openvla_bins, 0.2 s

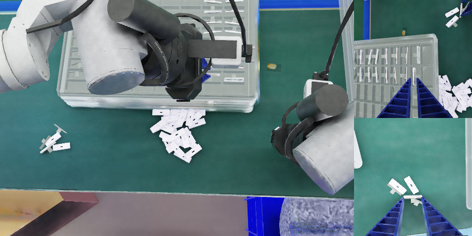R 235 55 686, 11 4 99, 99 13 -11, 35. L 55 -85 653, 54 4 84, -2 100 -4, 12. Camera 715, -8 -25 -97

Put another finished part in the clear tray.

128 128 128 128 128 127 73 128 128 127 128 128 128 46
